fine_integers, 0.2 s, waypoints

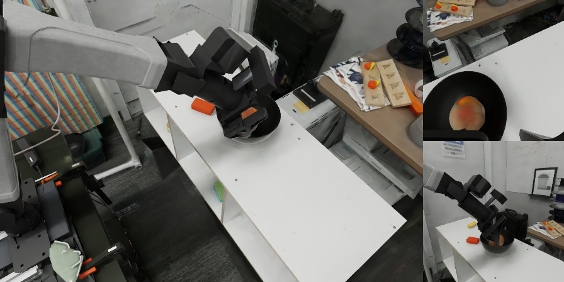R 510 -66 416, 68 -22 -70, -40 -91 -10, 74. Camera 247 -348 897, 30 47 -83, 85 -53 0
51024,-6578,41617,27659,-6409,11820,7400

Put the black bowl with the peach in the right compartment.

52164,-8517,43536,26976,-6992,14452,7400
